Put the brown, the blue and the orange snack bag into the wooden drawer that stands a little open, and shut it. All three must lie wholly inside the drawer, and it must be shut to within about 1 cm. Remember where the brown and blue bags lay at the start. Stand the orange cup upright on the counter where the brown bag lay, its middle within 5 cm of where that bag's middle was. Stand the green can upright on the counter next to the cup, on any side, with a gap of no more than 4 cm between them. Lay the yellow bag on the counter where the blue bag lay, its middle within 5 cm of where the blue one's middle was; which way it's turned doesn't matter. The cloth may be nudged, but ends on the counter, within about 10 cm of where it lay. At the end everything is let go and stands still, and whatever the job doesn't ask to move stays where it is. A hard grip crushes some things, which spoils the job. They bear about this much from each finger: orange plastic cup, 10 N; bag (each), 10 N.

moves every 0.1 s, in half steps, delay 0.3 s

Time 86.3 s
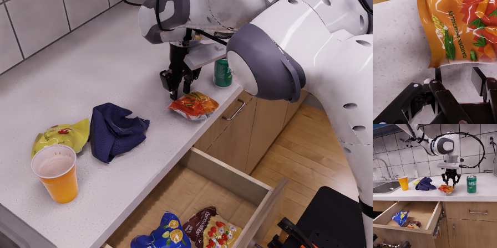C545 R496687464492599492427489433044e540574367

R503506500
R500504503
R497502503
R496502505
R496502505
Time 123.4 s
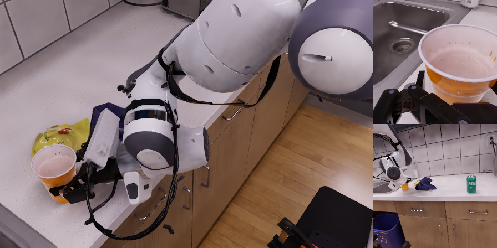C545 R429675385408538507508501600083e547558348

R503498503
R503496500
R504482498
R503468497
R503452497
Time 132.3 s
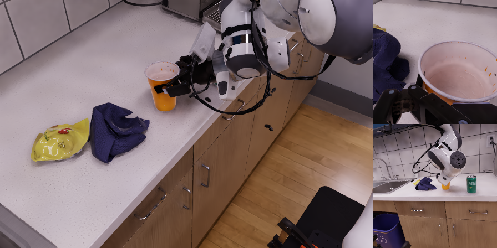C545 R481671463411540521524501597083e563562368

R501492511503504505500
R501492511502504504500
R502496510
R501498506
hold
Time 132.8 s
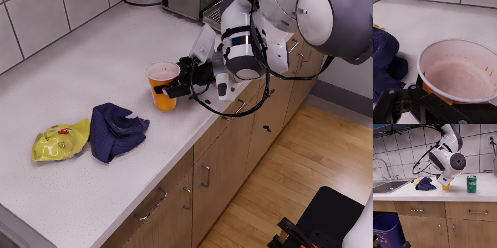C545 R481671463411539522524501597083e562563369

hold
R497500497
hold
hold
hold
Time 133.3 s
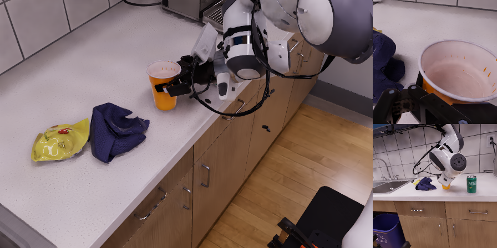C545 R481671464411538523526500597083e563563369

hold
R502514501
R500526500
R504536498
R507540498
R525530495
R543518491
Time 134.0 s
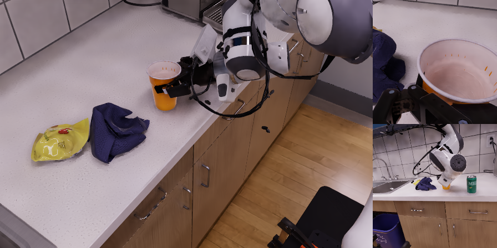C545 R481672464411538523525501597083e563564370

R567506484
R585500474500498503505
R599494467
R605486459
R596480457
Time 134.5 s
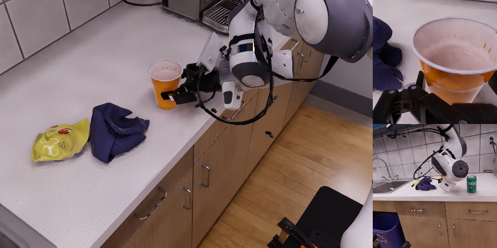C545 R486678464411538524527500596084e564565372

R595476456498492499500
R593476455498490499500
R599478457498490499500
R574480462498492499500
R578480468498492499500
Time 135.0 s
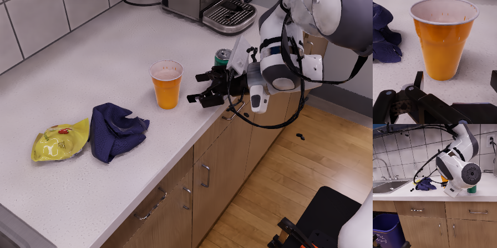C545 R504678463410537524526500597087e570563371

R579482472498490499500
R590482475498490499500
R572484478497492500500
R569484494497492500500
R566484510497488497500
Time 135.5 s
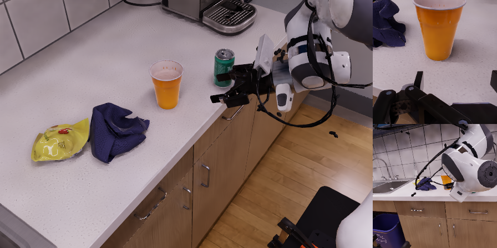C545 R519677461410537521522500597087e575561370

R574486526497486497500
R572490548496486499500
R569498564493486499500
R558508568491486498500
R541514554491488498500
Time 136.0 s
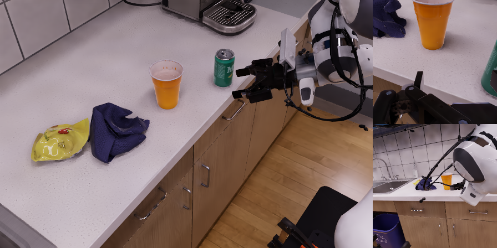C545 R532674464409537518518498598087e580562372

R532514546493488497500
R527514537491490495500
R525508533491490495500
R524506527491490495500
R524504522493492497500
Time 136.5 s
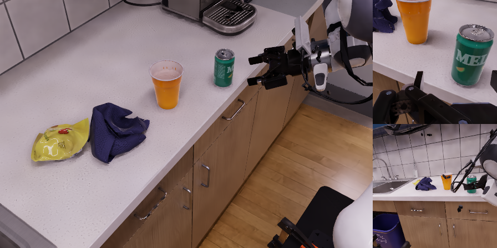C545 R541673475408536514514497599087e583568379

R520506516491492498500
R518506512490492497500
R518506509490492497500
R517506508491494495500
R517506508491494495500
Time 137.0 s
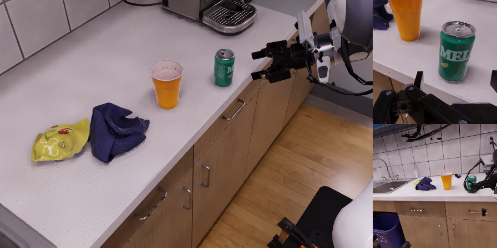C545 R545673481407536512512497599087e584573384

R513506503491494495500
R510504498491494495500
R508504493491494495500
R506504489491494495500
R506504489491496495500
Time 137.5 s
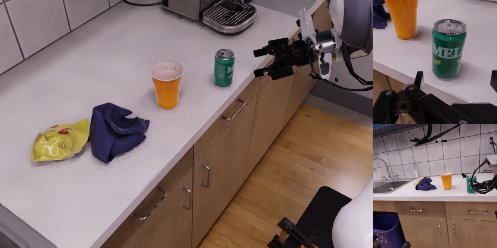C545 R546674484407536511510497599087e585576386

R507504488493496497500
R505504491493496497500
R502502494
hold
R496502499
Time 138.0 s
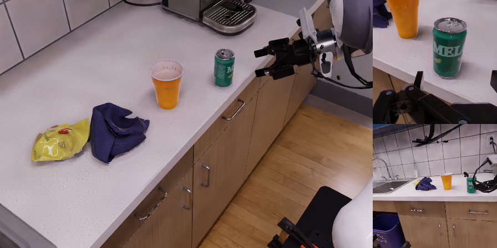C545 R547674484407537509509499600087e585576386

R496502499
hold
hold
hold
hold
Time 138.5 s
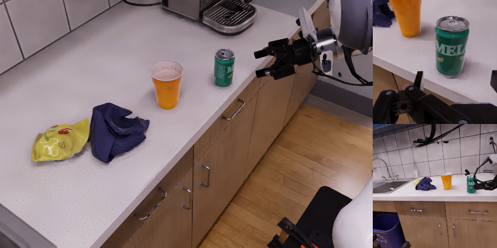C545 R547674483408538507508501600087e584576387

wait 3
R471506505
R442514507
R442514507
R427518513
R422518520
R421514521502506501500
R420512523502506501500
R444508519502508501500
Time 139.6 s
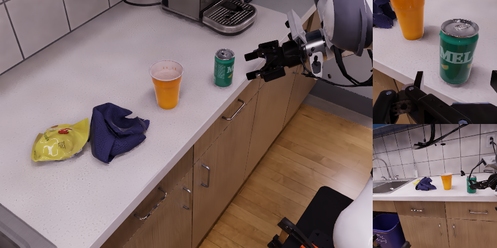C545 R539676482408538504505502600087e581577387

R454506519502508501500
R462502518502508501500
R473500517500508500500
R482502516500506500500
R489502514500506500500
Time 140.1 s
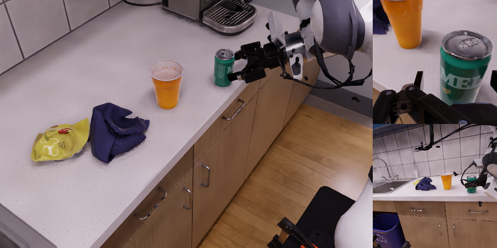C545 R527678484408538504505501600087e576578387

R491502514502506501500
R494502513502506501460
R494502513502506501460
R494502511500506500460
R497502507500504500460
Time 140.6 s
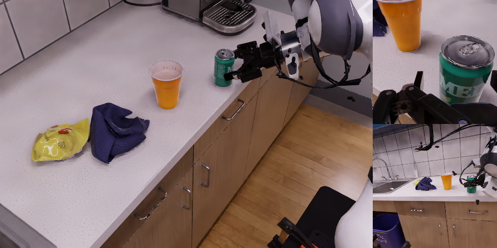C545 R525678484408538505505501600086e575578387

R499500504499502502460
R502498501499502502460
R502498501499502502460
R501498498500500500460
R501500498
